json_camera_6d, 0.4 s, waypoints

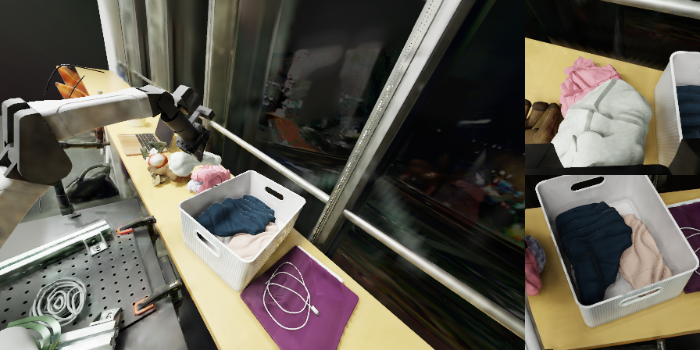R -249 -65 683, 17 37 91, 85 41 -32, 38. Camera 566, 21 -85 -49
{"arm": {"position": [-0.249, -0.065, 0.683], "rotation": [0.492, -0.837, 0.242, 0.853, 0.408, -0.325], "gripper": 0.038}}

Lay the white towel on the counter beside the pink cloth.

{"arm": {"position": [-0.296, 0.037, 0.752], "rotation": [0.542, -0.713, 0.444, 0.838, 0.417, -0.353], "gripper": 0.000}}
